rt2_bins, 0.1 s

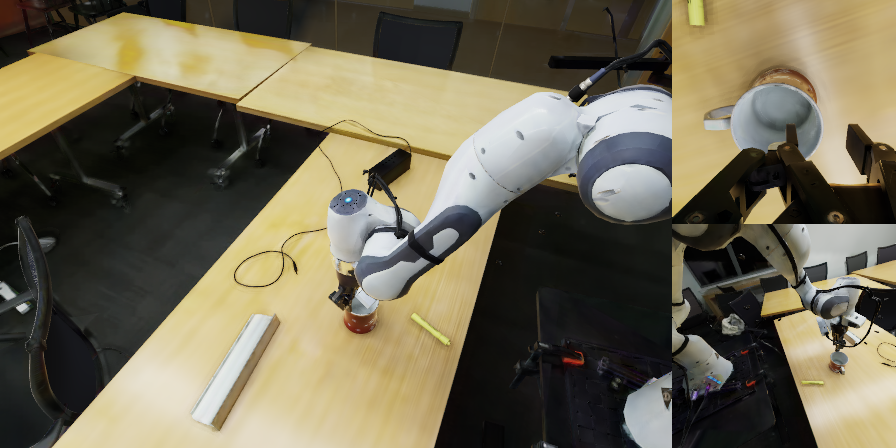R 623 -142 140, -3 -7 -100, 47 88 -8, 43. Camera 488 425 976, 21 -68 -70, -96 -28 -2

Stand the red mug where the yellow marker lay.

0 130 129 128 128 128 128 133
